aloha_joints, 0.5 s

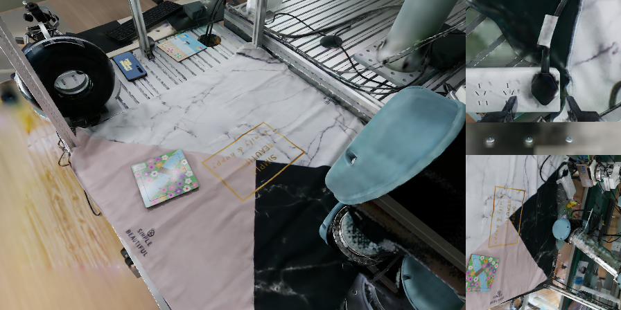R joints -87 -112 128 -107 -90 -140, 126 -304 68, -1 0 -100, 81 -59 -1, 60. Camera 128 376 696, 46 -39 -80, -63 -78 3
[-1.514, -1.955, 2.238, -1.866, -1.569, -2.451, 0.54]

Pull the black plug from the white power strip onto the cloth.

[-1.510, -1.946, 2.252, -1.884, -1.570, -2.448, 0.54]
